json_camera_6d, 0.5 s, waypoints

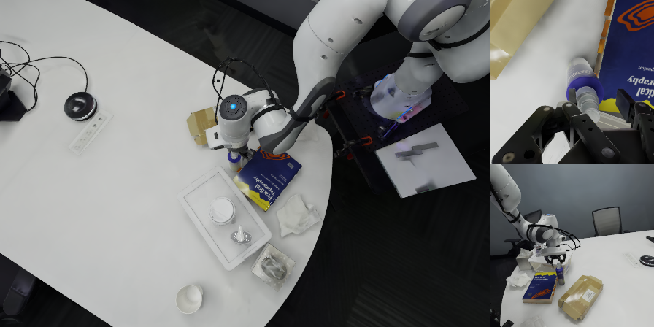R -28 -37 981, 1 28 96, 86 49 -15, 50. Camera 1096, 0 -28 -96
{"arm": {"position": [-0.028, -0.037, 0.981], "rotation": [0.512, -0.824, 0.241, 0.859, 0.490, -0.149], "gripper": 0.050}}

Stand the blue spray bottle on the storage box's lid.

{"arm": {"position": [-0.039, -0.034, 0.990], "rotation": [0.513, -0.825, 0.236, 0.858, 0.493, -0.142], "gripper": 0.011}}
